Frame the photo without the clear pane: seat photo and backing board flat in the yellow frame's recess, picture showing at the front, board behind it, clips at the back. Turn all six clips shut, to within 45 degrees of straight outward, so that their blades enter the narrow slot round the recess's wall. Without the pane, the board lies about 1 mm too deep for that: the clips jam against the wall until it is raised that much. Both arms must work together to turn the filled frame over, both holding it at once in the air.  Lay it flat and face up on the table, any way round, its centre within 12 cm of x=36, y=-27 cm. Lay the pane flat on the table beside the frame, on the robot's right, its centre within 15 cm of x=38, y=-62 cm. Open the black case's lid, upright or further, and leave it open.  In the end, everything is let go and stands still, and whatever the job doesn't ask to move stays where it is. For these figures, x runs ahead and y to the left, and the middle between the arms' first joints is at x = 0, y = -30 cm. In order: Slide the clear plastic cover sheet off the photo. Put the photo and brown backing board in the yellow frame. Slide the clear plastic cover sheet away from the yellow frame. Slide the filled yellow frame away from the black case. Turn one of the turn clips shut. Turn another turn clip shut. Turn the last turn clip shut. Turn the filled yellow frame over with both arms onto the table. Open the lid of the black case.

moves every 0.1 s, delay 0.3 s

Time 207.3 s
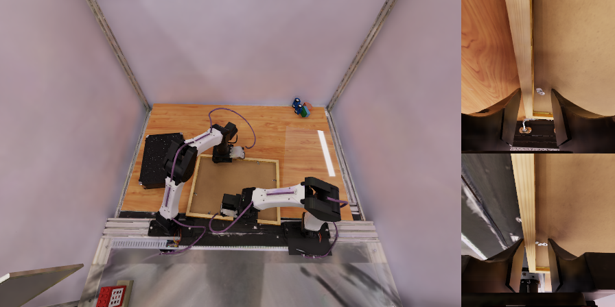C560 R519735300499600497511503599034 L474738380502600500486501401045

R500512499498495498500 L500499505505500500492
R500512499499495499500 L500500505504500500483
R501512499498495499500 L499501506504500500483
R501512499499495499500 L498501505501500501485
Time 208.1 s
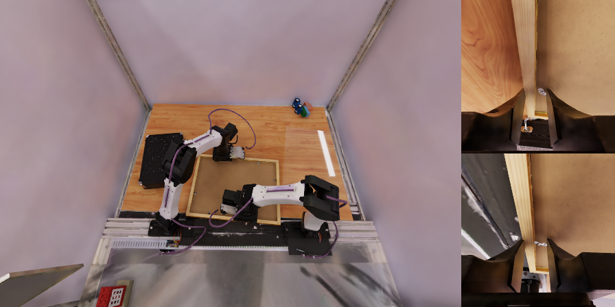C560 R519735300498600492513508599033 L474737381502600505486505401031

R502512499499496498500 L497499502489500501490
R502512499499496498500 L497499502489501500488
R502512499499496498500 L497498501489502501490
R502512499499496498500 L496498501491502500490
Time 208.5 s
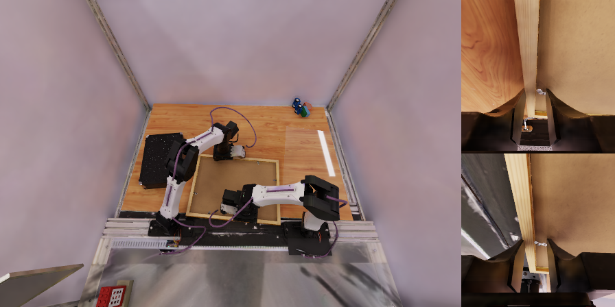C560 R519735300498600492513508599033 L475737381500600497487497401028

R502512499499496498500 L497497502493502500491
R502512499499496498500 L497498502499502499492
R502512499499496498500 L498498501503502499490
R502512499499496498500 L498499501506502499490
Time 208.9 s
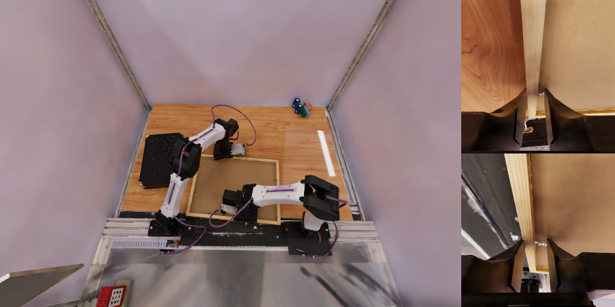C560 R519735300498600492513508599033 L475738381499599489488489401025

R502512499499496498500 L498499502508502499490
R502512499499496498500 L498499502506502500490
R502512499499496498500 L498499501504502501490
R502512499499496498500 L497499502502501502490
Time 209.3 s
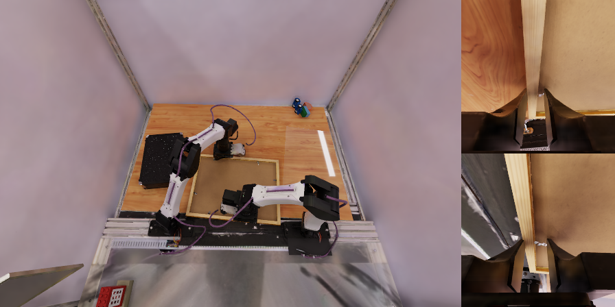C560 R519735300498600492513508599033 L475738381500599489488490401024

R502512499499496498500 L497499502502501502490
R502512499499496498500 L497499502502501502490
R501512499499496498500 L498499501502502502490
R502512499499496498500 L498499501502502502490
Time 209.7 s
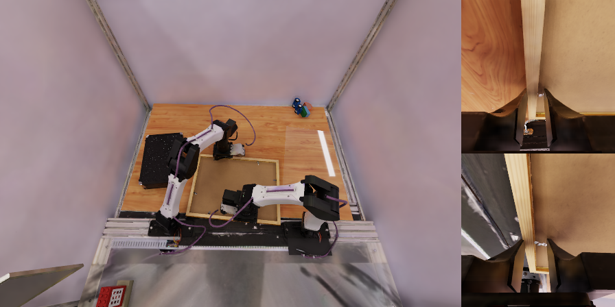C560 R519735300498600492513508599033 L475738381502600492488493401024

R502512499499496498500 L498499501502502502490
R501512499499496498500 L497499502502501502490
R501512499499496498500 L497499502502501502490
R501512499499496498500 L497499502502502502490
R501512499499496498500 L498499501502502502490
R501512499499496498500 L498499501502502502490
R503503500502496498510 L498498499504502502521
R504493501505496498510 L498497497506501502521
R504488501505496498508 L497493497506501502518
R504484504505496498500 L496489492
R503477505505496498500 L495482491499501503500
R502470504504496499500 L495475491498501503500
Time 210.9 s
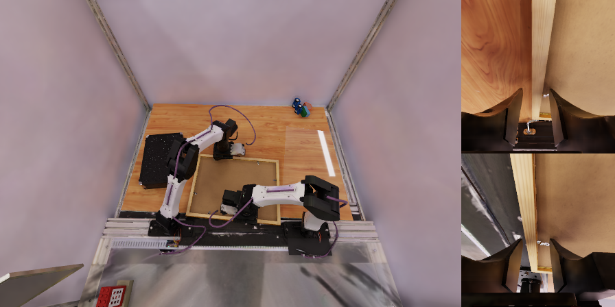C560 R519734299498600491513509599041 L475738383503600497487497401040

R497459504504496501500 L512469490496501492500
R487451506505496506500 L529463490494501481500
R488442512505496509500 L547466493493501470500
R495439516505496508500 L557471494493501463500
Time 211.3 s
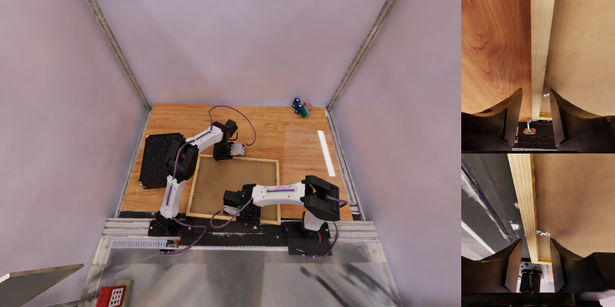C560 R524732299507599491513508599042 L475737383503600498487499401041

R491443535499506513506 L545475495495501471500
R484447554493516518506 L531475498499500479500
R480452569490522523510 L517476499500500488500
R480454571489522527506 L510477499501500492500
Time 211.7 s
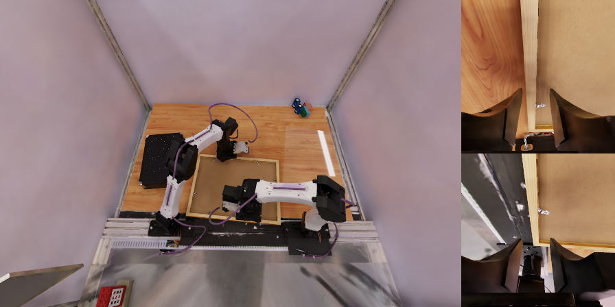C560 R523719301505599491514508599043 L485736380523597490485493401041

R485457567491517528510 L506477499501500494500
R489457565494515530506 L504477499502499495500
R497456566498514530510 L503478500502499496500
R502454566502514531506 L502478500502499497500
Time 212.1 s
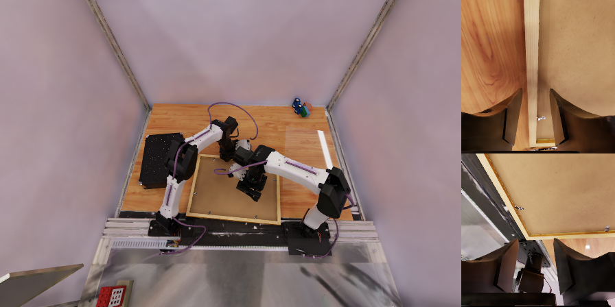C560 R523708320488598485540519590053 L490736380533594488484493402041

R509453566506513530510 L502481500502500498500
R515452565508512529506 L500487500
R521451562512511528510 L500494500
R526450560514511527506
